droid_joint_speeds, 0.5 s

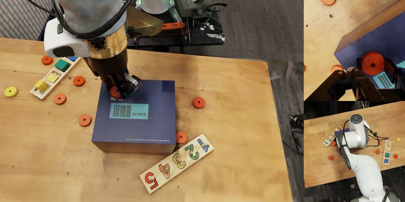R joints -4 14 -7 -108 1 122 24, 607 -111 140, 0 -1 -100, 58 81 -1, 36. Camera 847 -32 556, -45 1 -89, 2 100 1

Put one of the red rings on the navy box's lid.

[0.00, 0.00, 0.00, 0.00, 0.00, 0.00, 0.01, 0.34]
